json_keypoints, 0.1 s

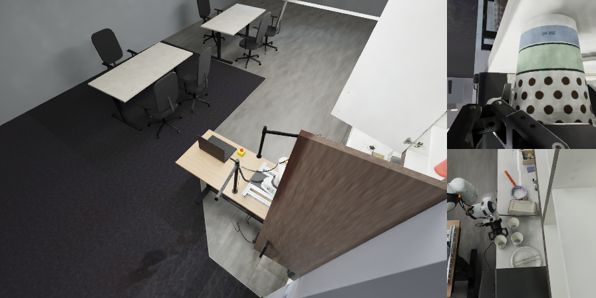R 448 54 73, 26 -83 -50, 96 29 1, 81. Camera 152 -1082 1880, -37 50 -78, 81 59 0
{"arm": {"points": [417.4, 153.3, 132.7, 399.8, 39.1, 72.4, 496.7, 69.0, 72.9]}}

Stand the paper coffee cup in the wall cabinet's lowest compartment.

{"arm": {"points": [412.3, 153.4, 172.6, 394.3, 39.1, 113.0, 491.0, 68.8, 112.5]}}
